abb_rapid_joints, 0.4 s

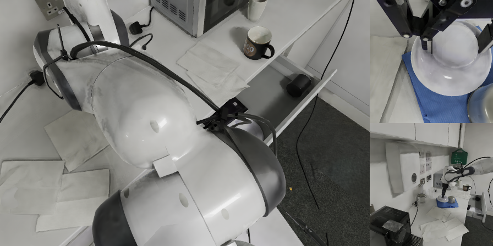R joints 3 26 -4 -90 7 120 -23, 704 8 106, 8 6 -99, 34 -94 -3, 65. Camera 173 38 741, 40 -23 -89, -49 -87 0
MoveAbsJ [2.8,25.5,-4.0,-89.5,6.5,119.7,-22.8], vmax, fine, tool0;
g_MoveTo 65.0;

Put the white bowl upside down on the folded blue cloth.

MoveAbsJ [1.8,27.3,-3.1,-91.0,8.9,123.9,-24.8], vmax, fine, tool0;
g_MoveTo 25.9;
